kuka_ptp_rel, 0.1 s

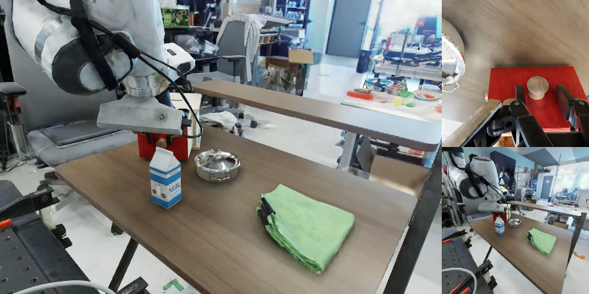R joints -20 41 32 -131 2 192 -43, 591 176 65, 37 35 -86, -67 74 2, 40. Camera 251 -339 321, 66 63 -41, 71 -71 4

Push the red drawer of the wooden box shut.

PTP_REL {A1 0.28, A2 0.67, A3 -0.04, A4 0.59, A5 -0.05, A6 0.45, A7 0.14}
GRIP(40.1)
